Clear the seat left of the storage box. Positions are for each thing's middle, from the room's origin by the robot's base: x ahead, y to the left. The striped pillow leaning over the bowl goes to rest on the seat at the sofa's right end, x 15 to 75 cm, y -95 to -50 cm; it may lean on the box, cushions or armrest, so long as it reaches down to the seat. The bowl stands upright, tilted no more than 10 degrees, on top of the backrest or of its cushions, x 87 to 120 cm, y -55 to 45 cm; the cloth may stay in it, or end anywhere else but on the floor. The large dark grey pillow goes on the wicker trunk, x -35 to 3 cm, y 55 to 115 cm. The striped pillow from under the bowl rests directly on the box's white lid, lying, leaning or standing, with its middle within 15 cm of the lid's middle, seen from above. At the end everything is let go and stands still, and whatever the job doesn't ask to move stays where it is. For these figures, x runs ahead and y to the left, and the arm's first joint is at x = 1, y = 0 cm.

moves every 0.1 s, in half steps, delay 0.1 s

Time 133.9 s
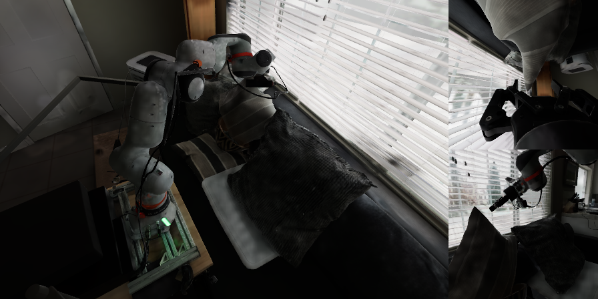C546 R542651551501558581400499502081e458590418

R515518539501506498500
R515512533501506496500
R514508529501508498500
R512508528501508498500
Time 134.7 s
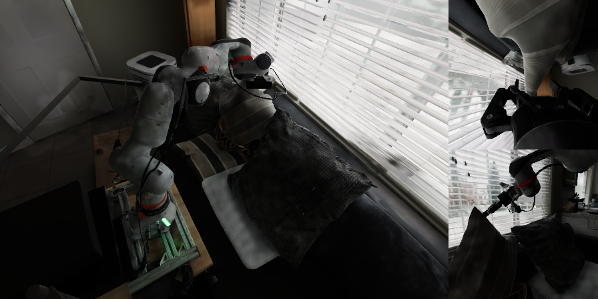C546 R543656558501558582400499501081e461597424

R508508521499508498500
R507504517499508498460
R508500512499508498460
R507498509499508498460
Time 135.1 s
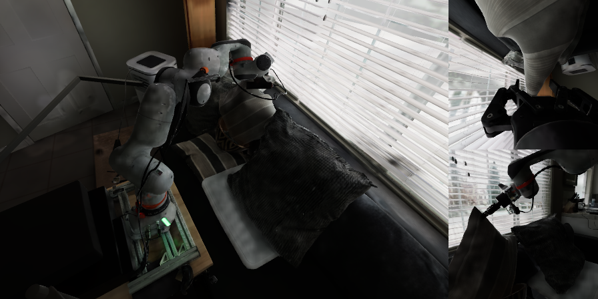C546 R543657559501557582400500501069e461599425

R506498507499508498460
R502500506499506498460
R499502504498504501460
R501502502498502501460
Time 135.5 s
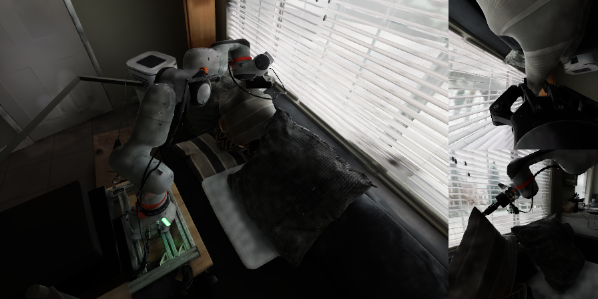C546 R544656560504557582400500505033e461599426

R496504501498498501467
R494504500498498501471
R494504500498498501471
R494504500498498501472
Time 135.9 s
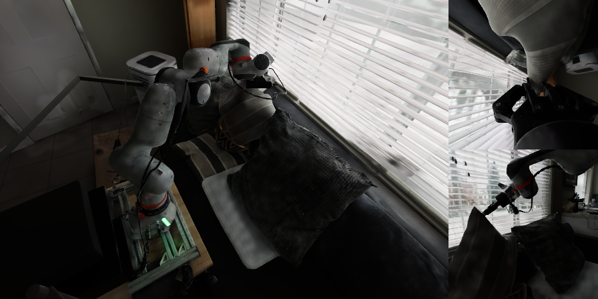C546 R545656560505557582400500505028e461599426

R494504500
R496504499
R496504499
R496504499
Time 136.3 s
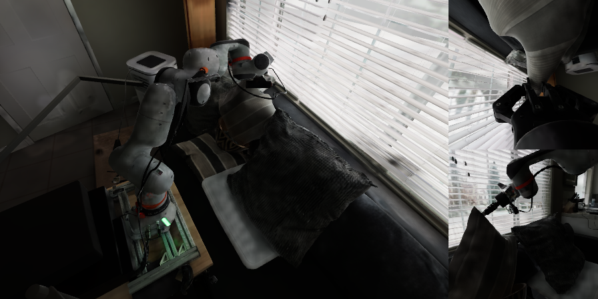C546 R544656561504557582400501505028e461599426

R496504499
R496504499
R496504499
R498504499
R498504499
R498504499
R498504499
R498504499
R491456496
R485410492
R480364487
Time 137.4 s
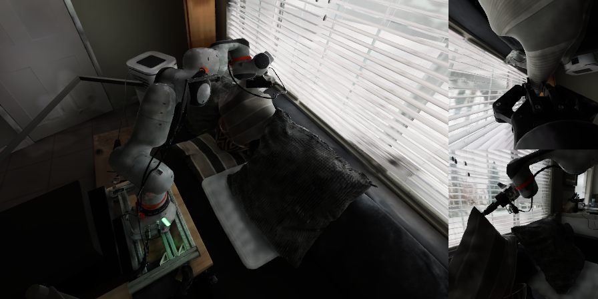C546 R543656561503559581400500504028e460598425

R479322483
R488338480506504500490
R489328474508504500490
R491328469506502500490
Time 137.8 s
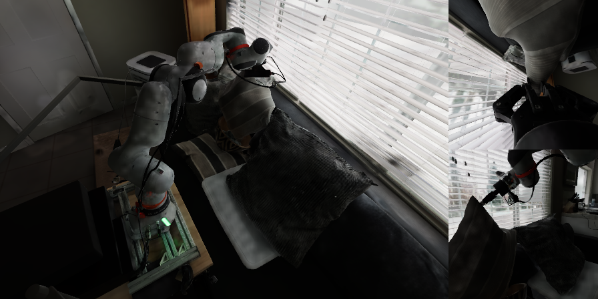C546 R539638560503560580400499504027e457594423

R490318465506502498490
R496350470506502498490
R493344469508502498490
R490338465508502498490
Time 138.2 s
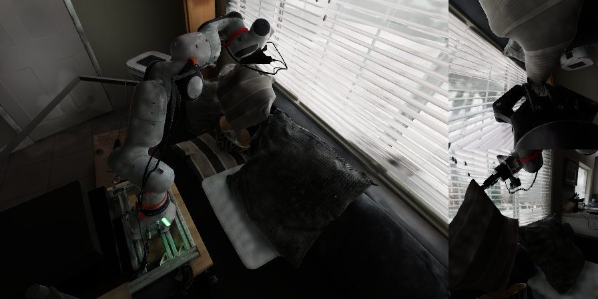C546 R537620557502560580400499504027e455589419

R487320462508502498490
R491350467508502498490
R491344453507504496490
R492342442507504496490
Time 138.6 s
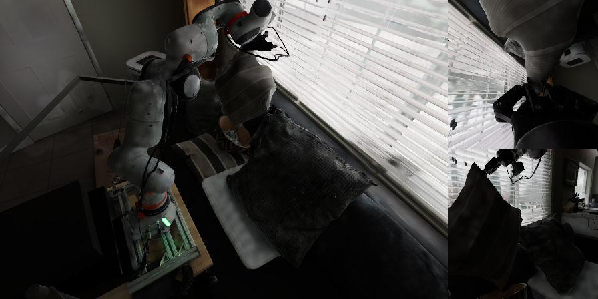C546 R535603554503560580400499504026e454586415

R495336416505504496490
R495366431505502496490
R497366414505502496490
R499386409505504496490
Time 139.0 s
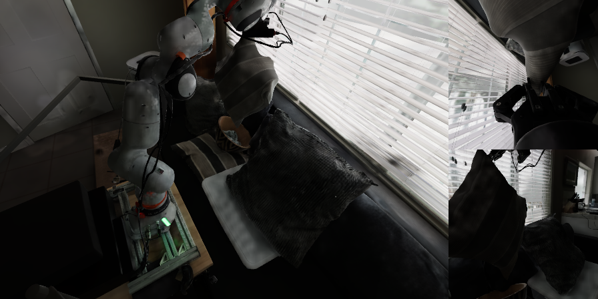C546 R534588545504562579400500505026e452582410

R504396401505504496490
R502402396505504496490
R499422413
R496430410503502497490
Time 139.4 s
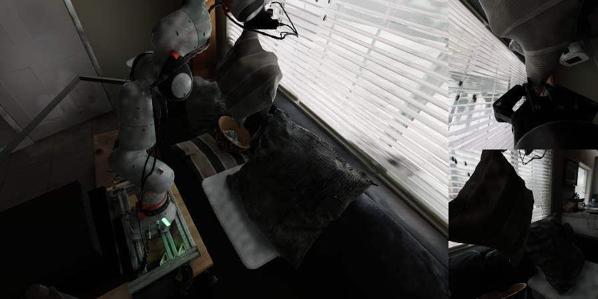C546 R536578533507563578400501508026e450578404

R494436404
R496434395503504497490
R495438408505502496490
R494438404505502496490
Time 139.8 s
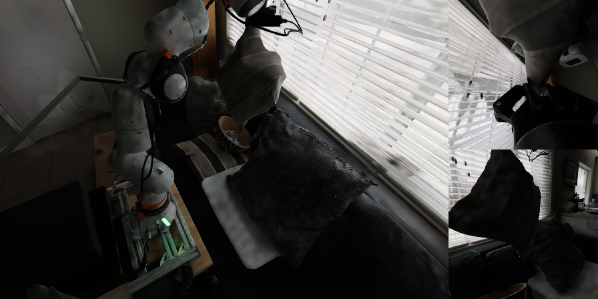C546 R537574522508565576400501510026e448575398

R493440400505502495490
R497440393503502495490
R494446410505502495490
R495446408505502495490
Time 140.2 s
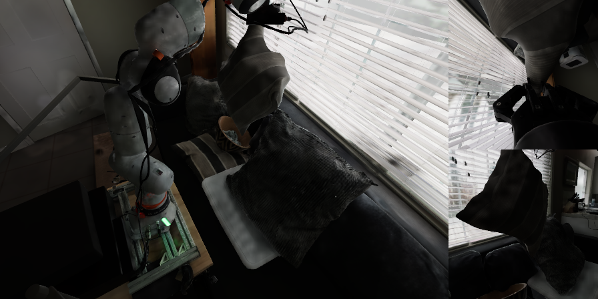C546 R538571510510567574401502512026e445572392

R498448405503502495490
R502448396502502493490
R501450413504502493490
R502450410504502493490
